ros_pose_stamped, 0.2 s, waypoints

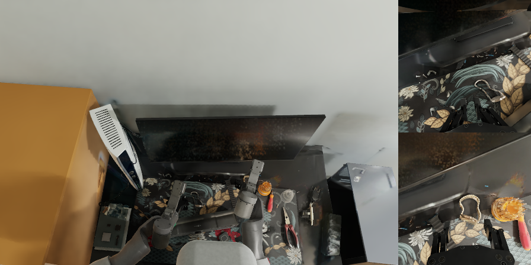R 454 -138 87, 56 -14 -82, -26 -97 -2, 57. L 368 127 119, 69 -18 -70, -24 -97 1, 14. Camera 48 51 1325, 45 2 -89, 8 -100 2
right_pose: {position: {x: 0.4535, y: -0.1381, z: 0.0867}, orientation: {x: 0.945, y: -0.125, z: 0.300, w: 0.032}}
right_gripper: {position: 0.0568}
left_pose: {position: {x: 0.3682, y: 0.1274, z: 0.1194}, orientation: {x: 0.917, y: -0.108, z: 0.381, w: 0.051}}
left_gripper: {position: 0.0136}

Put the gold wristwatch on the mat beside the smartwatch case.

right_pose: {position: {x: 0.4541, y: -0.1437, z: 0.0731}, orientation: {x: 0.947, y: -0.136, z: 0.287, w: 0.041}}
right_gripper: {position: 0.0559}
left_pose: {position: {x: 0.4087, y: 0.1753, z: 0.1090}, orientation: {x: 0.917, y: -0.060, z: 0.392, w: 0.030}}
left_gripper: {position: 0.0131}
